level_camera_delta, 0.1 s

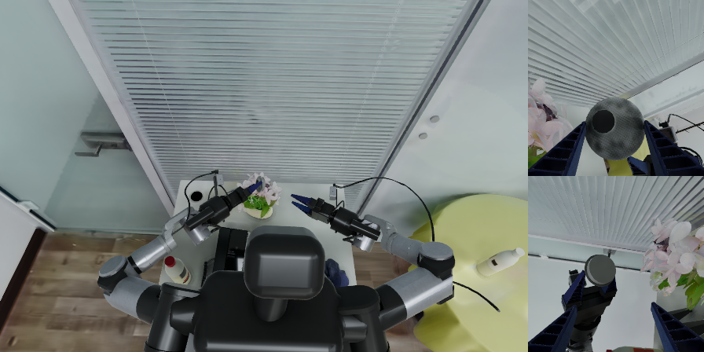R 124 1006 560, -84 3 55, 13 98 15, 75. L -18 983 612, 72 9 69, 43 -84 -33, 61. Camera 1278, 1 83 55, 100 -1 0

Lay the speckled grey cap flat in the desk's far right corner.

R504491502475501518508 L533497495500512493477
